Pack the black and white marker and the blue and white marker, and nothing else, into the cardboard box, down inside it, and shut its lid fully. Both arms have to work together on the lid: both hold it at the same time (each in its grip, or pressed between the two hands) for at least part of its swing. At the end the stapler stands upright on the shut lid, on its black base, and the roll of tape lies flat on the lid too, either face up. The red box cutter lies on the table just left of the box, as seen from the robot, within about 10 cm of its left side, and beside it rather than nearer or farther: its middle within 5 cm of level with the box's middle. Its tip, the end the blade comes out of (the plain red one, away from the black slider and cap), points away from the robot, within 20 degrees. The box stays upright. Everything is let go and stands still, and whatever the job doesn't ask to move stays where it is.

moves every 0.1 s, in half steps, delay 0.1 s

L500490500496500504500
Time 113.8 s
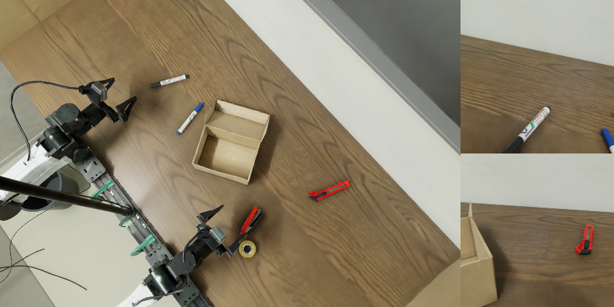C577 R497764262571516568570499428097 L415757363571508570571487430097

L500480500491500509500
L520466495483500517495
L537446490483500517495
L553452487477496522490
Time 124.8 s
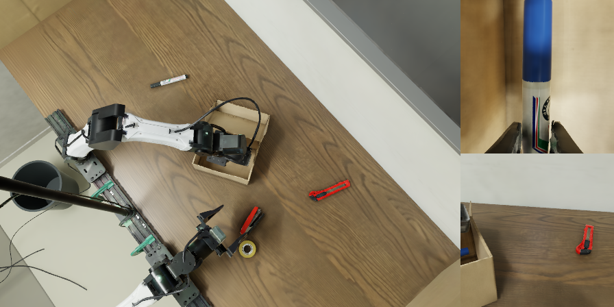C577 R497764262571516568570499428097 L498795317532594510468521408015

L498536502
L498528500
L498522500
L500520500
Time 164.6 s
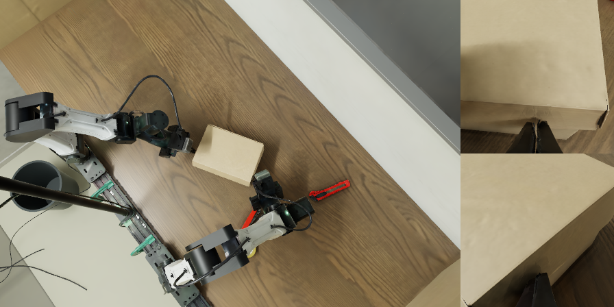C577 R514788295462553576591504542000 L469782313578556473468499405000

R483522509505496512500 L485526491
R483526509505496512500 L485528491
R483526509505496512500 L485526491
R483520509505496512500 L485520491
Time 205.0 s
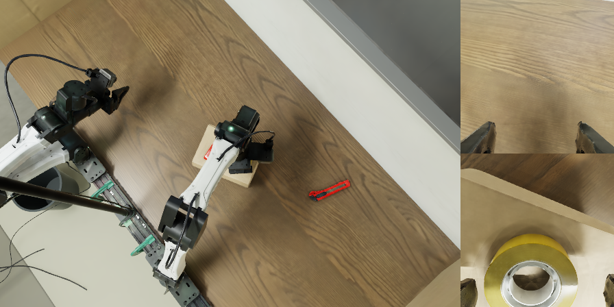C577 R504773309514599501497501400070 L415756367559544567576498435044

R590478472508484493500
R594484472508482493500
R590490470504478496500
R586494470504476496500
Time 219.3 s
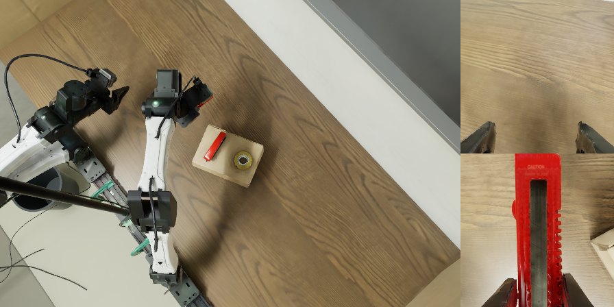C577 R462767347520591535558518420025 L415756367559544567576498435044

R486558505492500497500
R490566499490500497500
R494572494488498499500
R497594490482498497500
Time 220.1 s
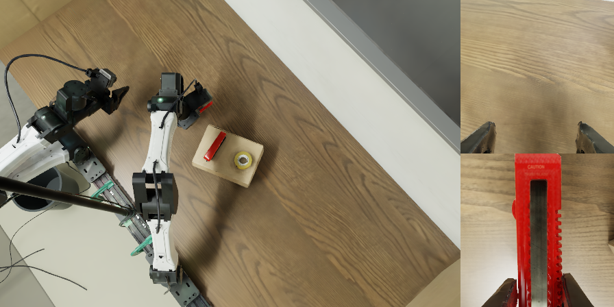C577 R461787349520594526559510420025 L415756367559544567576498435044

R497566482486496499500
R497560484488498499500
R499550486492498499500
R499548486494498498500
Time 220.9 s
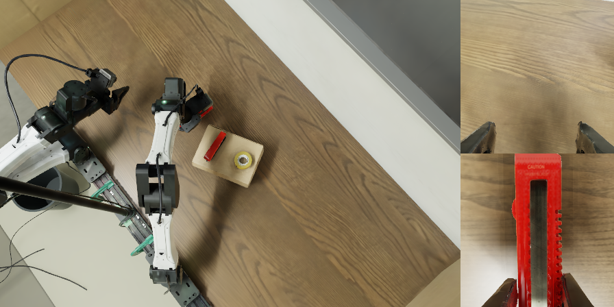C577 R461799349519596522560507420025 L415756367559544567576498435044

R499538484494500498500
R499538482492500499500
R499532482492500499500
R499526482494500498500
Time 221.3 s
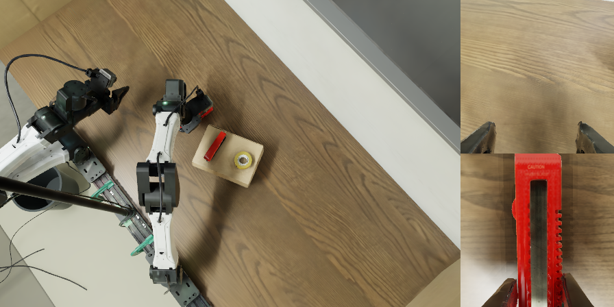C577 R461802349519596522560506420025 L415756367559544567576498435044

R499518484
R499518484
R499516484
R499516484
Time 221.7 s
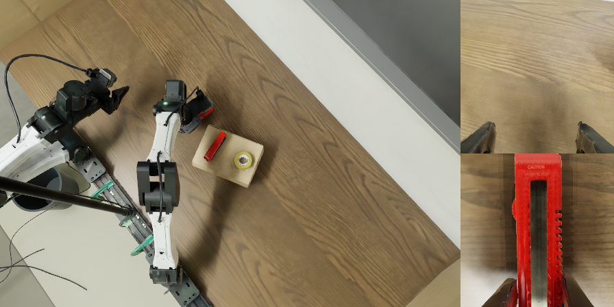C577 R461803349519596521560506420025 L415756367559544567576498435044

R499510488
R500502494
hold
hold
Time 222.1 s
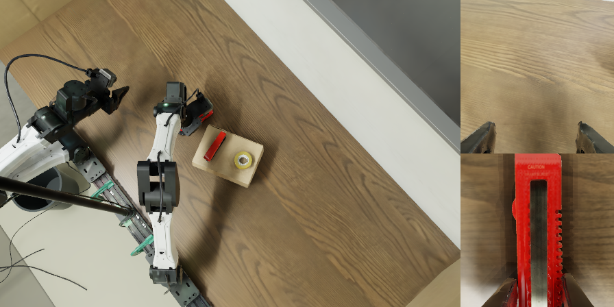C577 R461805347519596520560504420025 L415756367559544567576498435044

R500500498500498498516
R500498498500498498516
R500494500500500500510
R500490504
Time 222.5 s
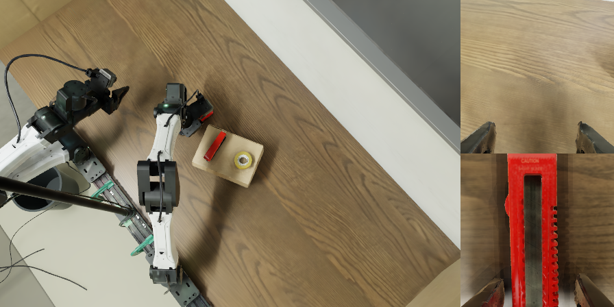C577 R461806346520596519560503420040 L415756367559544567576498435044

R498470504
R498452504
R502410502506500498500
R504370506514502493500
R513332509523504488500
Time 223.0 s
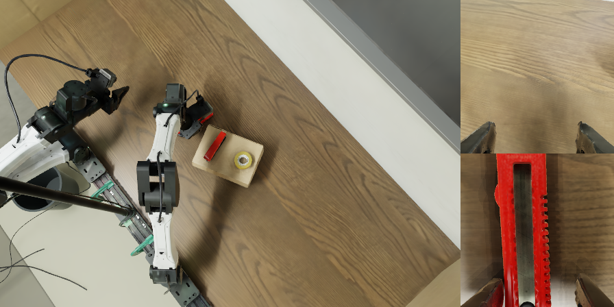C577 R461803341520597512560497420040 L415756367559544567576498435044

R511356519525502490500
R515356509527504486500
R521364485523506482500
R526356462521508481500
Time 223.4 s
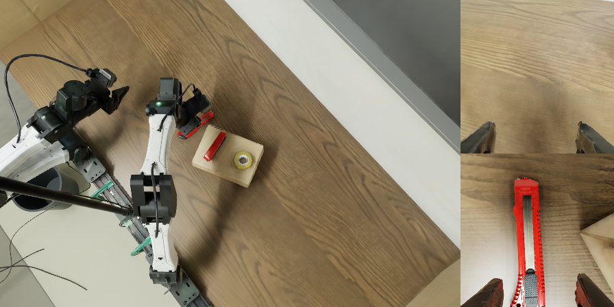C577 R462785342526594521560501420040 L415756367559544567576498435044

R538366431523510477500
R548390409522512475500
R550430407517512477500
R550456413513510481500
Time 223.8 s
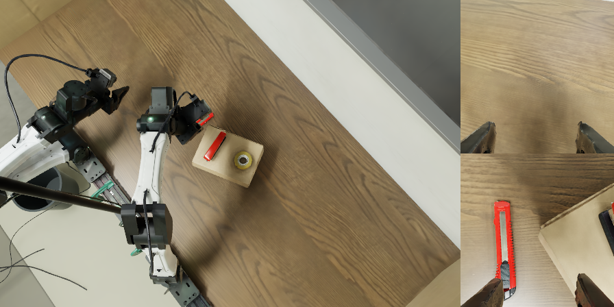C577 R467765329538587531558503419040 L415756367559544567576498435044

R549474417511508483500
R538482441507506488500
R542482441507508488500
R546484435509508487500
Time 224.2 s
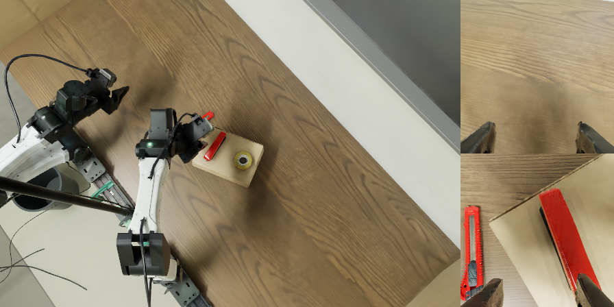C577 R471764319544583534557504418040 L415756367559544567576498435044

R551488419507508486500
R542482441507506490500
R540484441507506490500
R542490433507506488500
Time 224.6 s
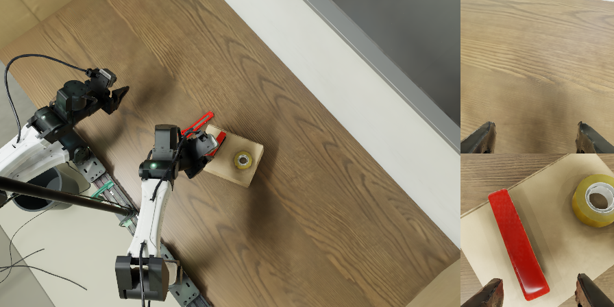C577 R476763309549579536555504417040 L415756367559544567576498435044

R547492417507508486500
R538488441505506490500
R538488441505506490500
R540494435505506488500
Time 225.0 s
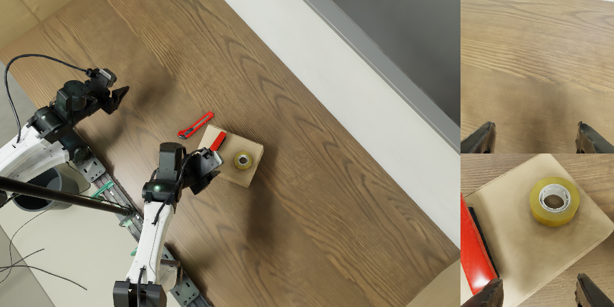C577 R481762298554574539554505416040 L415756367559544567576498435044

R545496417505506486500
R534492442505504490500
R534492442503504490500
R536498436503504490500
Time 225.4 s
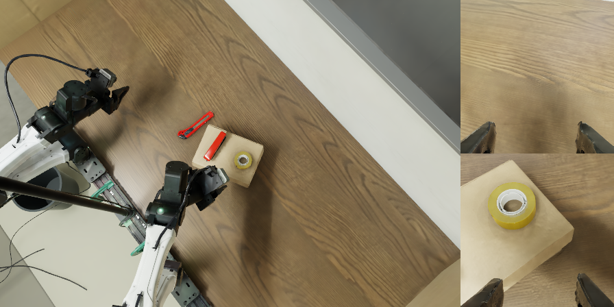C577 R486762288559570540552505415040 L415756367559544567576498435044

R541498419505504488500
R529496446503502492500
R525500448501500492500
R528504442503498492500
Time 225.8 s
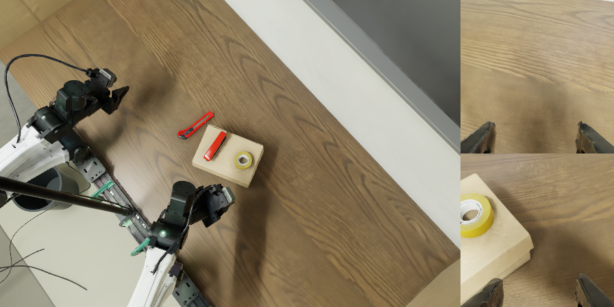C577 R492761276566564541549505413040 L415756367559544567576498435044

R533504424505500492500
R521500451504496494500
R516504461502494496500
R516508463502494496500
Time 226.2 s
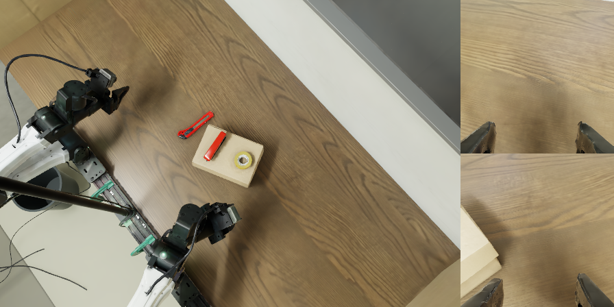C577 R498761265571558541546506412040 L415756367559544567576498435044

R517510459502494496500
R514504469504492496500
R509502479502492498500
R503506490500490500500
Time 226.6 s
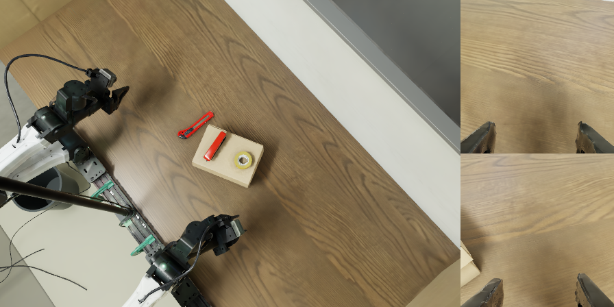C577 R501761258574555540544506411040 L415756367559544567576498435044

R502504494502492500500
R503504492504492500500
R503502492504494500500
R503500492504494498500
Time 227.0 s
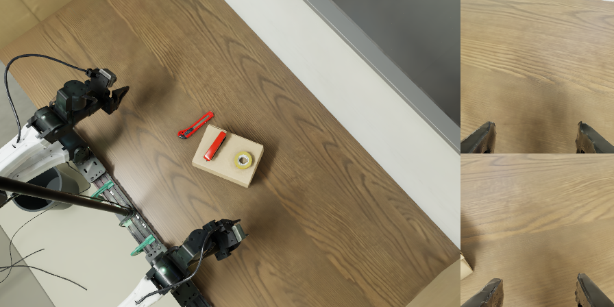C577 R502762254574554541545505411040 L415756367559544567576498435044

R503500492504494498500
R505502490504494498500
R502502496504494500500
R498500504502494502500
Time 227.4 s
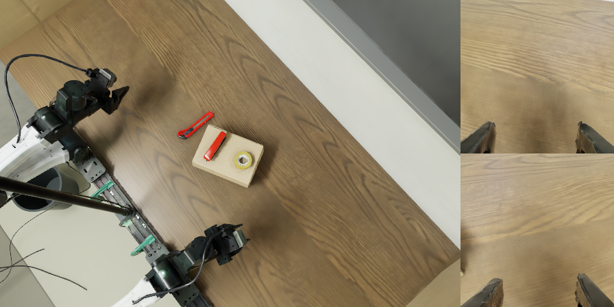C577 R503762252575552540545505411040 L415756367559544567576498435044

R499498508502494502500
R498498506
R498498506
R500498504
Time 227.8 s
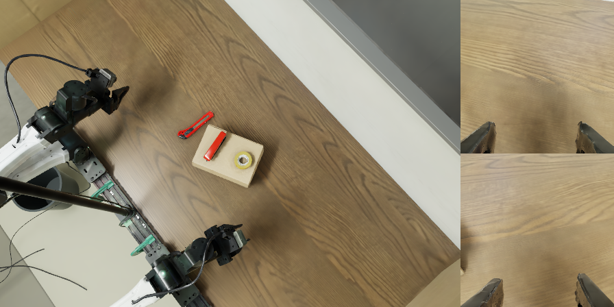C577 R503762252574552542546505411040 L415756367559544567576498435044

hold
hold
hold
hold
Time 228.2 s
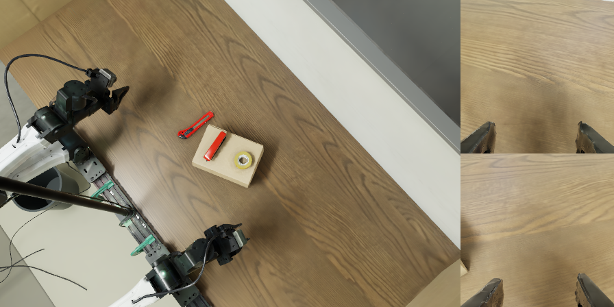C577 R503763253573553543547506412040 L415756367559544567576498435044

R502496500
R502496500
R502496500
R502496500
R500494500
R500496500
R500496500
R500496500
R500496502
R500496500
hold
hold
hold
R500496500
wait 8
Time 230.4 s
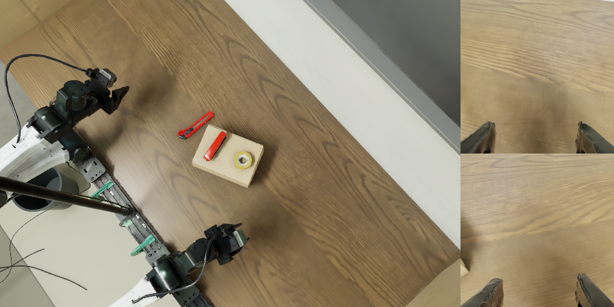C577 R503762253573553543547506412040 L415756367559544567576498435044

hold
hold
hold
hold
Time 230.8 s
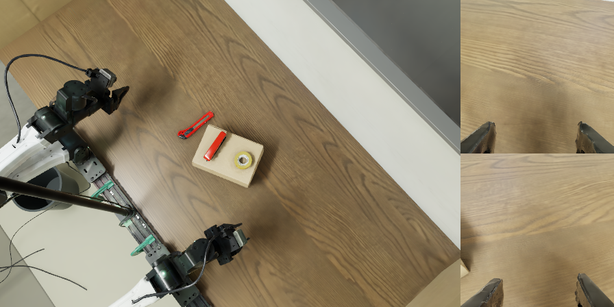C577 R503762253573552543547506412040 L415756367559544567576498435044

done
